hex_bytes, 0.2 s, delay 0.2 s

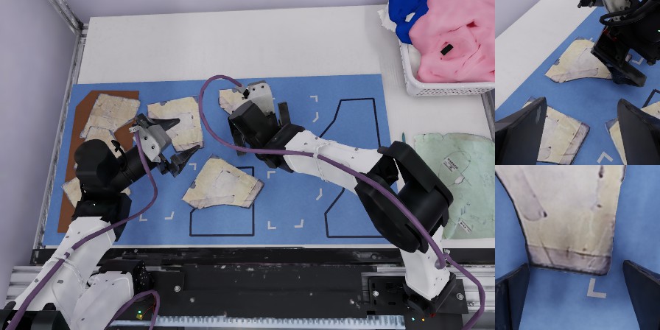R -19 827 371, -13 73 66, 97 -2 22, 89. L -180 682 311, 74 14 66, 62 23 -75, 66. Camera 849, -6 94 33, 100 7 0

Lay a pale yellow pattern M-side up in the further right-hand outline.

8048017FE8008008000008057FB7FE80380C804421
